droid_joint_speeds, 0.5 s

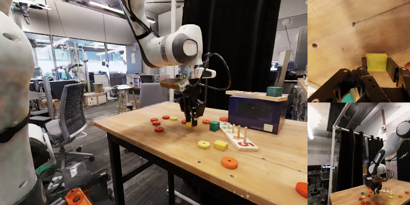R joints 18 12 -13 -130 2 145 19, 542 40 33, 3 -1 -100, 28 96 0, 32. Camera 65 -305 231, 63 75 -20, 76 -65 -3

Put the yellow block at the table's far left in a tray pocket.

[-0.12, 0.21, -0.01, 0.77, 0.06, -0.57, -0.10, 1.00]
